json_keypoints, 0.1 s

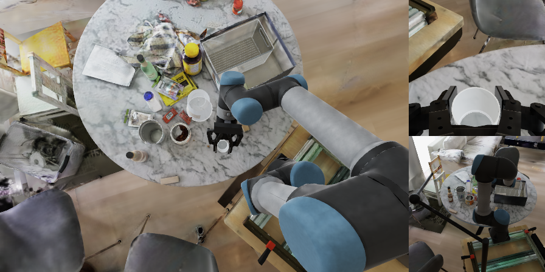R 268 85 101, -41 58 -70, 82 58 0, 43. Camera 283 179 966, 8 -10 -99, -77 -64 0
{"arm": {"points": [317.6, 14.4, 184.6, 242.4, 66.4, 100.8, 293.6, 102.6, 100.8]}}

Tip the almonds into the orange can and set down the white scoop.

{"arm": {"points": [304.3, 4.5, 168.2, 227.1, 65.5, 92.9, 279.2, 99.7, 92.8]}}
